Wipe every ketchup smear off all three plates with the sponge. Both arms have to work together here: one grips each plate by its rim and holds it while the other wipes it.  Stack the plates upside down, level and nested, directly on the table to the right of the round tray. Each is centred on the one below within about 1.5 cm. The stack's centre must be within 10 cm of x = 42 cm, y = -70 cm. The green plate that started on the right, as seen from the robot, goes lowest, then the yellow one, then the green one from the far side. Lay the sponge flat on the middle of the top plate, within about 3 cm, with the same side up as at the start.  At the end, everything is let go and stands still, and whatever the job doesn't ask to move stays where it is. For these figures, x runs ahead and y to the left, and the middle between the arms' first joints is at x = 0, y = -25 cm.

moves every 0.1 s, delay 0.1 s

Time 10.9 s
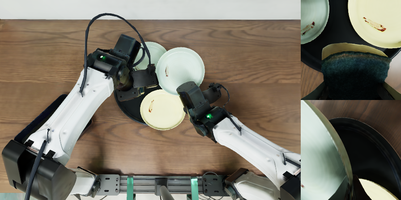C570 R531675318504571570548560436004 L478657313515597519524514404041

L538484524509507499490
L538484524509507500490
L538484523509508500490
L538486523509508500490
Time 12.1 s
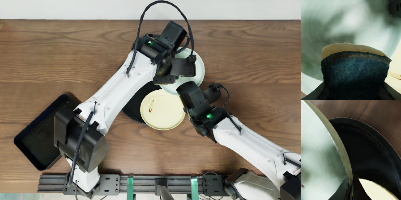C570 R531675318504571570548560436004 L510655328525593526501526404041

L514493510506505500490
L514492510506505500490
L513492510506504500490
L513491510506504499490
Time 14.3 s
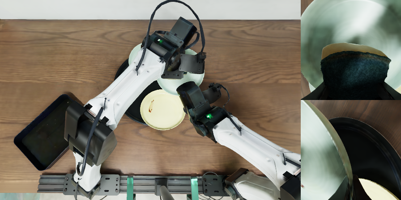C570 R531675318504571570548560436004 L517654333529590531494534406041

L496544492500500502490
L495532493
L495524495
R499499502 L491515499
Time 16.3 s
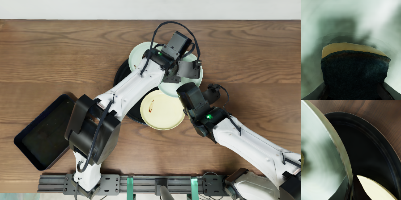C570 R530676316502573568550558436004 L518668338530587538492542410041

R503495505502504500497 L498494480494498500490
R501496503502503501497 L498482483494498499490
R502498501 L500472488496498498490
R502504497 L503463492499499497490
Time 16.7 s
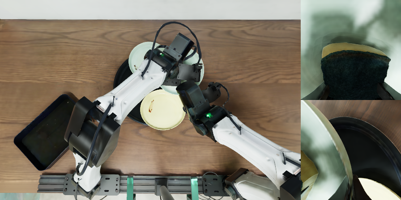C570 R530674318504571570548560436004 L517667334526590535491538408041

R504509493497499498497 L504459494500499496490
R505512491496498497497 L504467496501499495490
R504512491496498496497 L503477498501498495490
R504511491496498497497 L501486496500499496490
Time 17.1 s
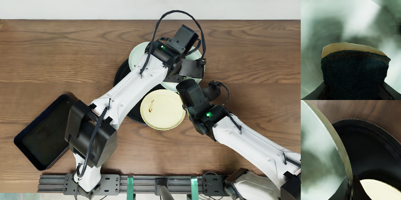C570 R530672320504569572544564437004 L518659333526591534491537408041

R504511492496498497497 L501487496500499496490
R503510493497498497497 L501487496500499496490
R502506495498498498497 L501487496500499496490
R501504497 L501488496500499496490
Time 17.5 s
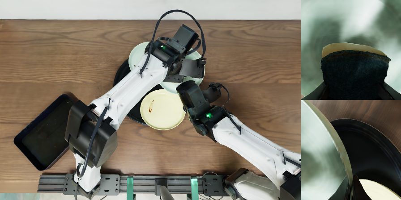C570 R531674318505571571546561436004 L518659333526591533492536407041

L501487497501499497490
L500490498
L500495499
hold
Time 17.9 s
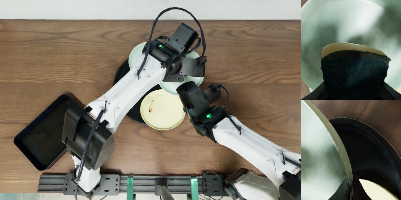C570 R531675318504571570547560436004 L518656332528590534494537407040

hold
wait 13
R511492504500498492497 L485500498
R521484509499495484497 L472498496
R529476514500493478497 L460497493
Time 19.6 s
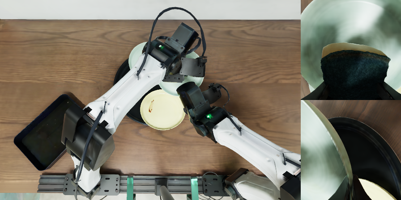C570 R531675317505572569549559436004 L518655332529590534494537407040

R530465522503492476497 L454494495
R530461524504491475497 L455494496
R531461523504490473497 L458497493500501498490
R533463522503490472497 L463499492499499498490
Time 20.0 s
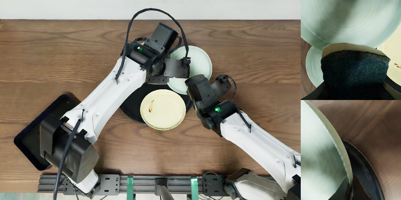C570 R542670320517571568567543439004 L504653329527590534495537407040

R534463521502491471497 L466500492498496497490
R534462520502491471497 L471500492497493496490
R534462520502491471497 L473502492496490495490
R535462520501491471497 L477503492494486493490
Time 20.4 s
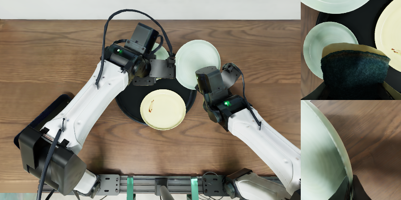C570 R551664324527566570580526446004 L494652328528590535500536407040

R535462521502491471497 L480504491492482492490
R535463521502491471497 L483504491491479491490
R535465519501491470497 L485505490490476490490
R536470517499491470497 L485505489490475490490
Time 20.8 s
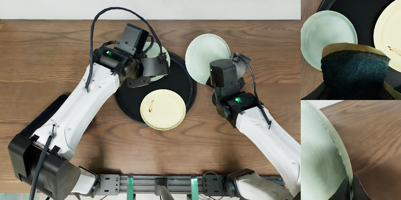C570 R564655330537556574589501455004 L489650326528589535518531407040

R537474516498491469497 L485505489489473490490
R538481514497491469497 L484505489489473490490
R538488511494491469497 L484505490489473489490
R537495510492491469497 L484506489489473489490
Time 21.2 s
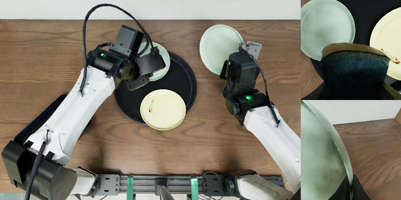C570 R576646336545541580589477461004 L486650324527590535543521412040

R535497512492490470497 L485506489489473490490
R533502514492490470497 L485506489489473490490
R532509516490489471497 L485506490490473490490
R532517517488489471497 L484506490490472490490
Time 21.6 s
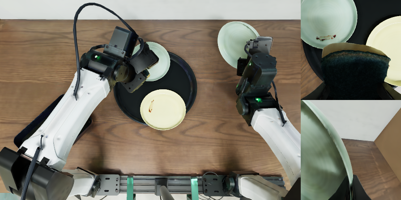C570 R589639340551524583581453464004 L483650321527590535565510425040

R532519518488489471497 L485506489489472490490
R531518519489488472497 L485506489489473490490
R530519520489488472497 L485507490489473489490
R529519520489488472497 L485507489489473489490
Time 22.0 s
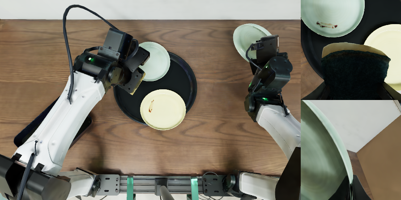C570 R601639344552514584568433469004 L480649320526590534581500441040

R528519521490487473497 L485506489489473490490
R528517522490487473497 L486506489489473490490
R529513523492487473497 L486506490489473490490
R517506521495489480497 L488507491492480493490
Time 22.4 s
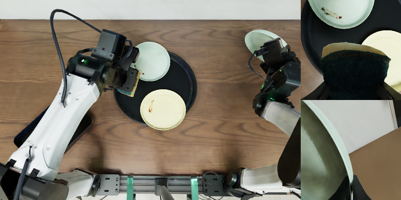C570 R615644348548505588546414480004 L477648317526591533593486466040

R505500517486491467497 L488507491492480493490
R497497513478493452497 L488508490491478492490
R497504511482495459497 L486507490490476491490
R499512508489497473497 L486507490490477491490
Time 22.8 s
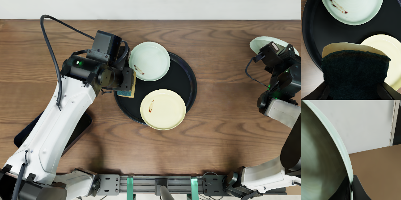C570 R618645350543504590523403493004 L475648316526591533596479483040

R500520507494498487497 L488507491491481493490
R499526505495498495497 L490508491493484494490
R498527503495498498497 L492508492494487495490
R498526502496498500497 L492508493494489496490
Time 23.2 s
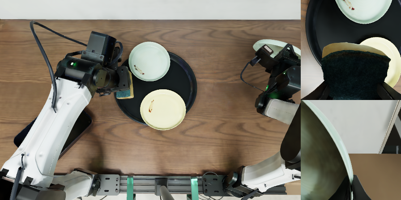C570 R618646351542500591499400500004 L472648314526591532596471505040

R498524503497498500497 L492507494495490497490
R498524503497498501497 L492508494495491497490
R498524502497498501497 L492507494495491497490
R498524502497498501497 L492508493495492497490
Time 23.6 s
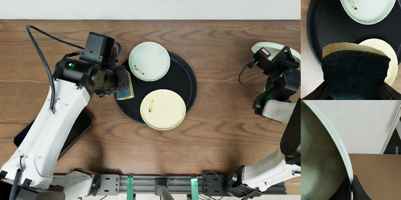C570 R617650351542500591498400501004 L472648314526591532594468514040

R498521502497498501497 L493508493496493498490
R498519503497498501497 L494508494497495499490
R498516503497498501497 L494508495497497499490
R498515503497498501497 L494508495497498500490
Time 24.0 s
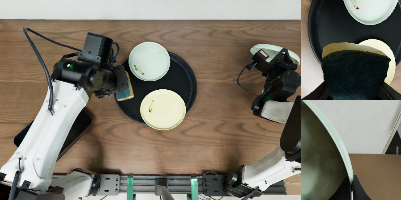C570 R617652351542500591498400501004 L471648313526591532593467518040

R498514503497498502497 L494508495497498500490
R498514503497498502497 L496506497
R499512503498498501497 L498504498
R499508502 L499502499
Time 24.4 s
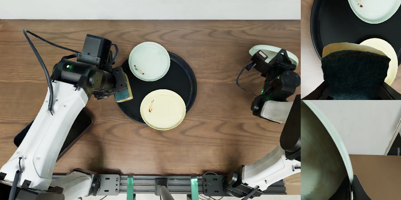C570 R617654351541502591499400503004 L470649312526592530592467521040

R500503501
R501498500
R501498500
R501498500
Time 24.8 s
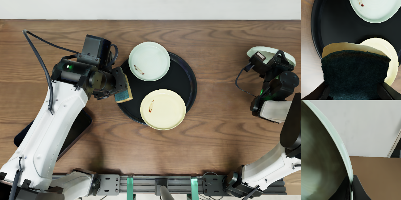C570 R616656351540503592499400504004 L470650312526592530592467521040

R502498500
R502499500
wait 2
R498502494498501501514 L497500498498493497509
R495506488496501502506 L494499496495486495500
R490515477494501504508 L492499494494480493500
R485518470493501505500 L492499494493478492500
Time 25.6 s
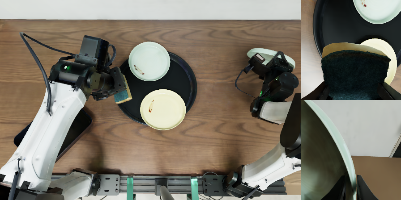C570 R616659349540506592500400506012 L469649311526592530589466529041

R487511476495500504500 L495499496494483493500
R488511477496501504506 L495500496494483494500
R488515476496501504506 L495500496494483493500
R488515478496501504500 L495500496494484494500
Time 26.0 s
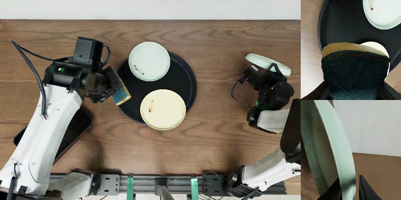C570 R613667341540516590504401516018 L466649310526592530580462547041

R488517480496501503500 L495500496494484494500
R488520480496501503500 L495500495494483494500
R488523481496501504500 L495500496494484494500
R488533482493501505509 L497500497496489496500
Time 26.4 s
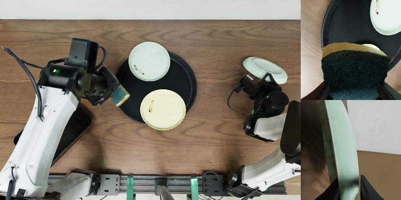C570 R610673334539521589507402520019 L465649309526592529568461562041

R488542483491501506509 L499501499498494497500
R489538485492500505500 L500501499499497499500
R491527487490500506514
R491516488488501507514
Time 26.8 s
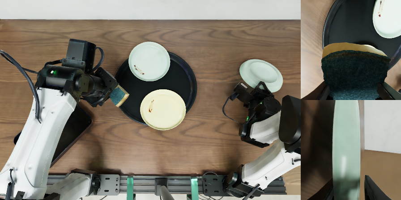C570 R608685329538531587512405528031 L464648308527592529563461567041

R489507485485501508511
R488494485487500508505
R487488482489500507500
R486489481490500507500
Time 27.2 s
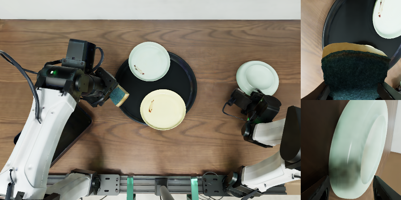C570 R605692323535552578520415548045 L464648308527592529562461568041

R486485480491500506500
R486482480493500505500
R485468492496500503500
R484462501498500502500
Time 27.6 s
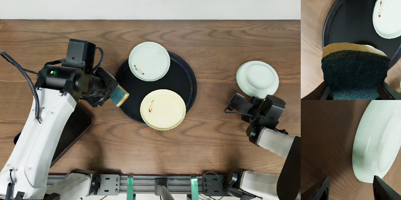C570 R601691313530569566528427563045 L464648308527592529562461568041

R487457510501500501500
R495464512505501499500
R495471510504502499500
R493477507500502500500
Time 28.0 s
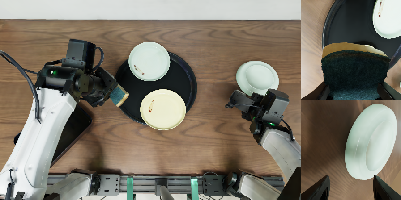C570 R596683313527572564529430566045 L464648308527592529562461568041

R492475508
R495472511503501499500
R495475508503501499500
R495478507
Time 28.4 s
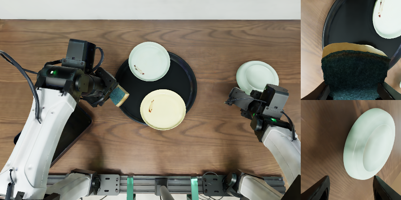C570 R594679314526574561530433568045 L464648308527592529562461568041

R495478507503501500500
R495478506
R495478507503501500500
R496481506503501499500
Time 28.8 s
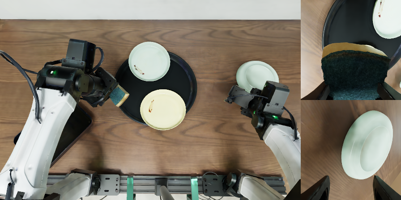C570 R593677314526575560531434569045 L464648308527592529562461568041

R498484506503501499500
R498486504503501499500
R498487504
R498487504
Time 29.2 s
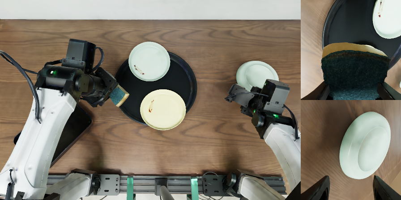C570 R593676315526575560532434568045 L464648308527592529562461568041

R498487504503500499500
R499488503
R500492502
R500497501
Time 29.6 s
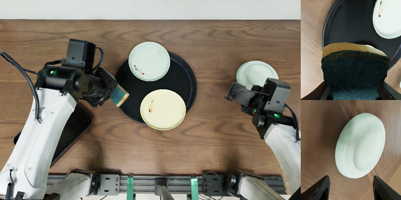C570 R592673315527574562531433567046 L464648308527592529562461568041

hold
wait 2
R499501500506517514500
R500500500514534529500
R500500500519547541500
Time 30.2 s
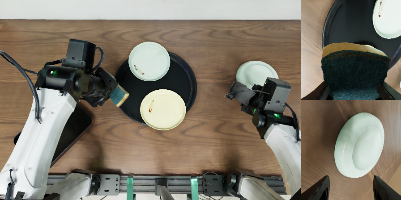C570 R592673316527573562540433562046 L464648308527592529562461568041

R501500500522554547500
R489500494515547541500
R477499489507537533500
R469496487502529526495
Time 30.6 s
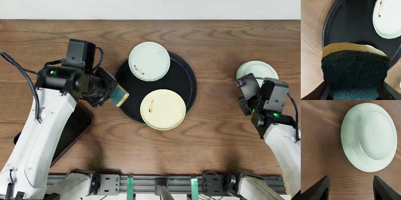C570 R591673314527575561581448528046 L464648308527592529562461568041

R470492489501526521495
R471493489500525520500
R471494488500524519500
R470495488499524519500
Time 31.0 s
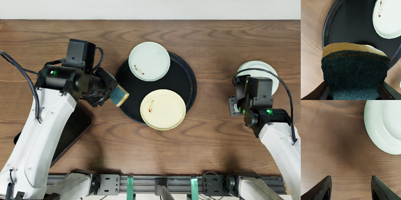C570 R577673308521584550596473507041 L464648308527592529562461568041

R468496488499523519500
R468496489499523519495
R467498488498523519495
R465500487497523520500
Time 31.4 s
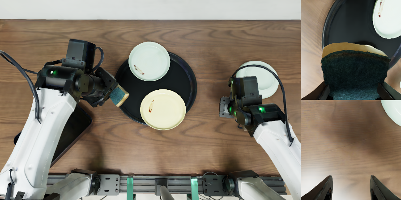C570 R566672302515590542599489488038 L464648308527592529562461568041

R463501487496522521500
R463503486495522521500
R462504485494522521500
R461506484493522521495
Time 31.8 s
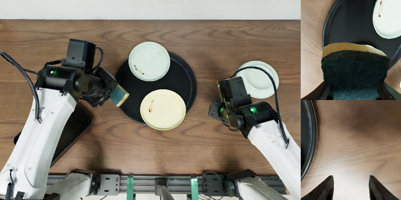C570 R555671297506593536595506469037 L464648308527592529562461568041

R461507484492521522495
R462507484492521521500
R462508482491521521500
R464508482491520520500
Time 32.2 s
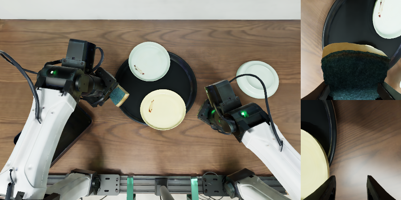C570 R542671293493595531585522452033 L464648308527592529562461568041

R469509484491518518500
R475510485492515515500
R484510487493510510500
R488512486493509507495
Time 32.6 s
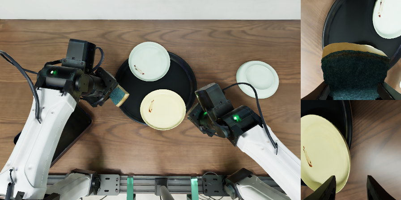C570 R532671290481594529571533438033 L464648308527592529562461568041

R490512487494507506495
R491512488495506506500
R493512488495506505500
R494511489495505505500
